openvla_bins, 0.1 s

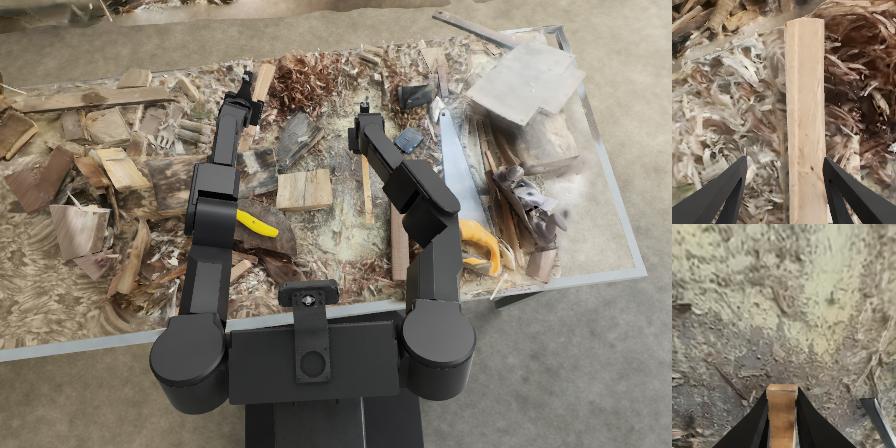R 83 -213 1391, -2 25 97, 100 -4 3, 18. L -255 -348 1380, 4 -42 91, 96 27 9, 58. Camera 1292, -1 -29 -96

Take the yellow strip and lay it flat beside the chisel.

128 129 130 128 128 128 0 128 128 128 128 128 128 148
